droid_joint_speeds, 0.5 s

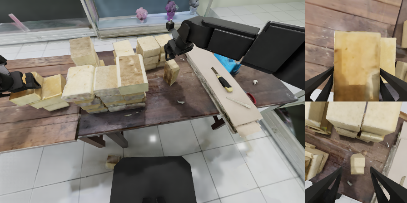R joints -70 25 82 -76 -74 -17 63, 689 -93 175, 31 20 -93, 54 -84 0, 70. L joints 53 -75 -78 85 97 28 -40, 526 551 129, 35 13 -93, 37 -93 1, 89. Torso joints 59. Base. Camera 215 25 545, 51 -3 -86, -2 -100 2

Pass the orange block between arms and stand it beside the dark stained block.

[0.00, 0.00, 0.00, 0.00, 0.00, 0.00, 0.00, 0.30, -0.01, 0.01, 0.00, 0.00, 0.00, 0.00, 0.00, 0.21, 0.000, 0.000, 0.000, 0.000]
